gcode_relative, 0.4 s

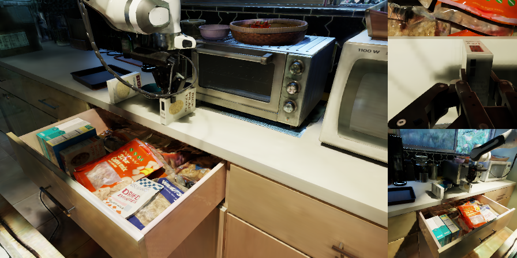R 630 -30 340, -1 3 -100, 4 100 2, 28. Camera 31 -589 673, 69 53 -49, 60 -80 -3

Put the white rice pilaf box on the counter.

G91 G1 X0.5 Y-0.6 Z-0.2 A0.2 B0.1 C-0.2 S0.3
